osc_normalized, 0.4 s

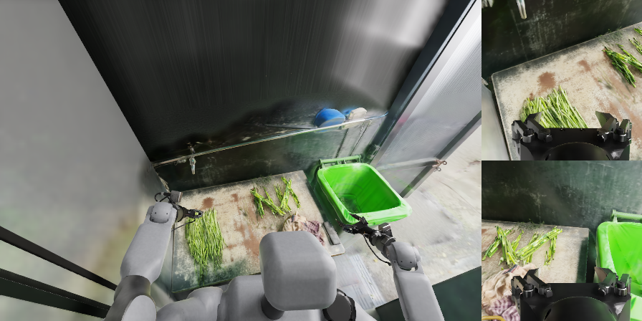R 383 -455 233, 81 30 -51, 34 -94 0, 88. L 409 320 332, 51 -17 -84, -27 -96 3, 88. Camera -84 74 1210, 69 0 -73, -4 -100 -4

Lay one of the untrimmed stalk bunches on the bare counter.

[0.634, -0.038, 0.152, 0.126, -0.043, -0.171, -1.00, 0.000, 0.000, 0.000, 0.000, 0.000, 0.000, -1.00]
